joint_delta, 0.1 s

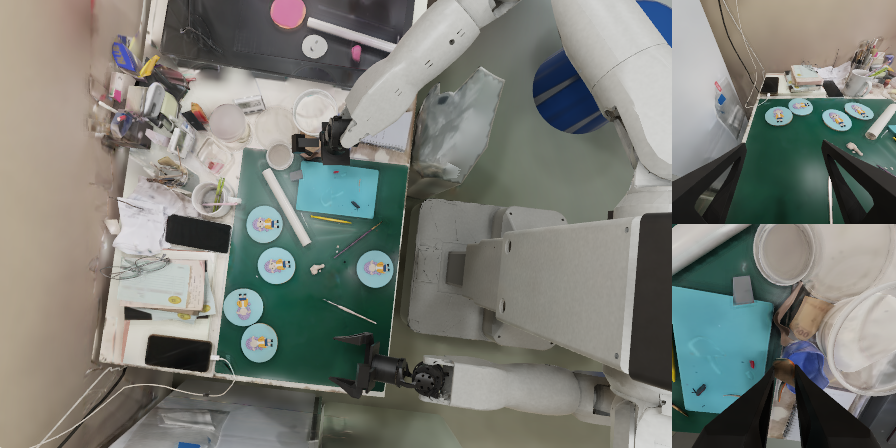R joints -61 -59 93 102 -123 -40 -52, 521 -267 56, 16 -1 -99, 14 -99 4, 23. L joints -31 3 2 -127 4 25 0, 452 232 152, 95 -2 -32, -2 -100 1, 89. Camera 483 -13 1214, 0 -6 -100, -99 -11 0

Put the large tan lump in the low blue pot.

R497492505497527479516493
